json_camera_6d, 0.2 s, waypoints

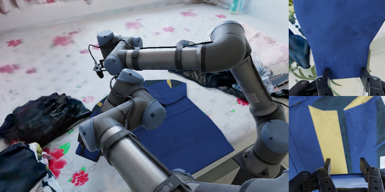R -121 -43 1121, 15 70 70, -35 -63 70, 51. L -185 200 717, -48 83 28, 88 47 13, 51. Camera 866, 0 -75 -66
{"right": {"position": [-0.121, -0.043, 1.121], "rotation": [-0.925, 0.348, -0.150, -0.349, -0.627, 0.697], "gripper": 0.051}, "left": {"position": [-0.185, 0.200, 0.717], "rotation": [0.024, -0.307, 0.951, 0.876, 0.465, 0.128], "gripper": 0.051}}

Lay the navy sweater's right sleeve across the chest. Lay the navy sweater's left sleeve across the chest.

{"right": {"position": [-0.128, -0.028, 1.130], "rotation": [-0.927, 0.340, -0.155, -0.346, -0.623, 0.702], "gripper": 0.011}, "left": {"position": [-0.185, 0.200, 0.717], "rotation": [0.024, -0.307, 0.951, 0.876, 0.465, 0.128], "gripper": 0.011}}
